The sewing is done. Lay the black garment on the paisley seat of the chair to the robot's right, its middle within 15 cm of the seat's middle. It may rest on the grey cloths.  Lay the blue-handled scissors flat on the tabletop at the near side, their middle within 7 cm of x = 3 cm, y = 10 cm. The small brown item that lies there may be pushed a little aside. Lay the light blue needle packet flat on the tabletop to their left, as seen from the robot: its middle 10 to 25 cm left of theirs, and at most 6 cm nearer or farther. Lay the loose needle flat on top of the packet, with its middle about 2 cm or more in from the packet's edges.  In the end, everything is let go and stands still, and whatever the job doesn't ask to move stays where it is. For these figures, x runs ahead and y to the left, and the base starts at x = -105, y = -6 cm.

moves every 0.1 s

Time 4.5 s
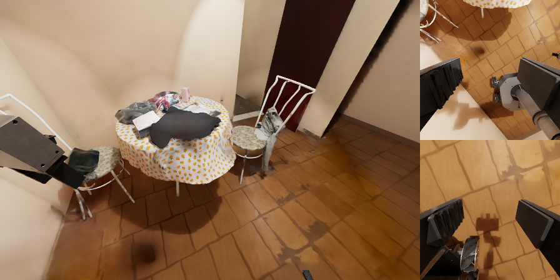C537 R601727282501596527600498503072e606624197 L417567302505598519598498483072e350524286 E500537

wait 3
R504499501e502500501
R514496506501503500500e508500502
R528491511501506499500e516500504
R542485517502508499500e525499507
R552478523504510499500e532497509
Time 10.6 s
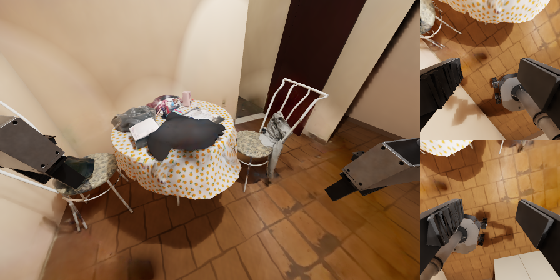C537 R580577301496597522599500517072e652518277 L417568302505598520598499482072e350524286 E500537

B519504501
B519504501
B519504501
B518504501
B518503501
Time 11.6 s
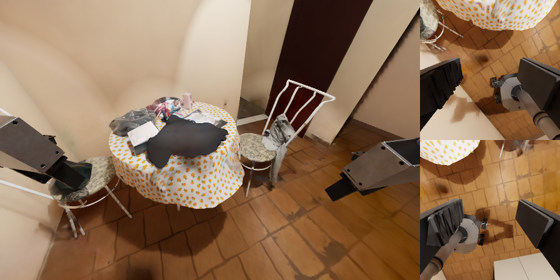C536 R580578302496597522598500518072e652519279 L416569301505598520599499483072e350525285 E500537

B518504501
B518504501
B518504501
B518504501
B519504501
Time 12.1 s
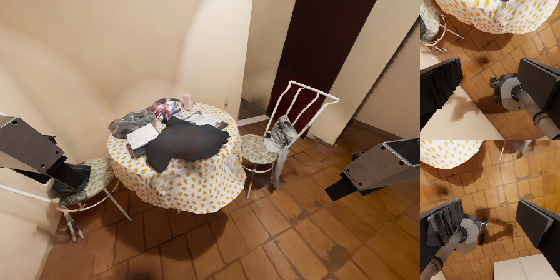C537 R583575298496597522599500517072e656516275 L420566298505598520598499483072e353522282 E500537

B519504501
B519504501
B519503501
B518503501
B518503501
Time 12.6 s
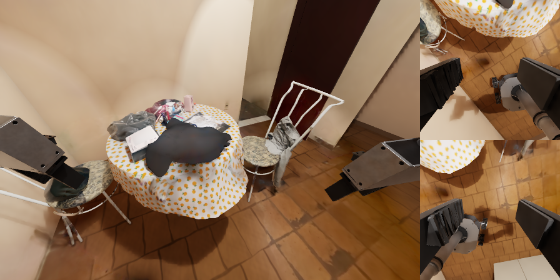C537 R582577300496597522598500518072e654518278 L418567300505598520599499483072e352524283 E500537

B518504501
B518504501
B519504501
B519504501
B519504500
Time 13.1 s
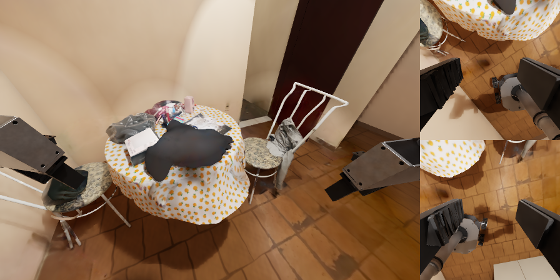C537 R581577302496597522598500518072e654518279 L418567301505598520599499483072e352524284 E500537

B519504501
B518504501
B518504501
B518504501
B518504501
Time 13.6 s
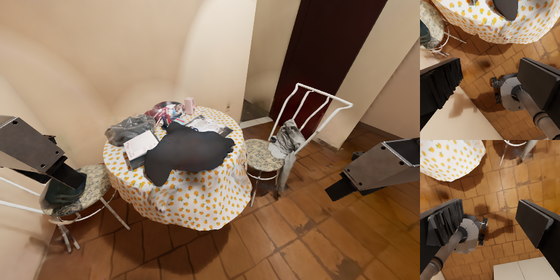C537 R580576302496597522599500517072e653517278 L417567303505598520598499482072e351523287 E500537

B518503501
B519503501
B519503501
B519504500
B519504501
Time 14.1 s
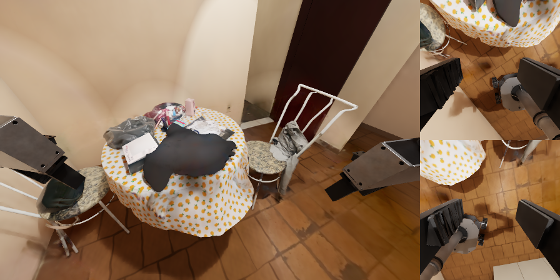C537 R583577299496597522598500518072e655519277 L419568299505598520599499483072e353525283 E500537

B518504501
B518504501
B518504501
B518504501
B519504501
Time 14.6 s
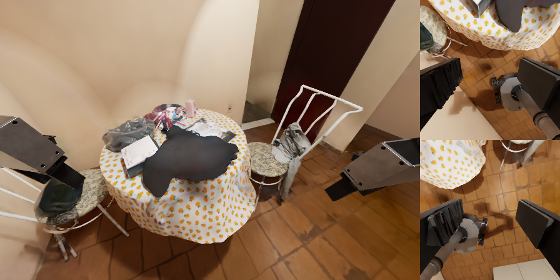C537 R580577301496597522598500518072e653518278 L417568300505598520599499483072e351524284 E500537

B519504501
B519504501
B518504501
B518503501
B518503500
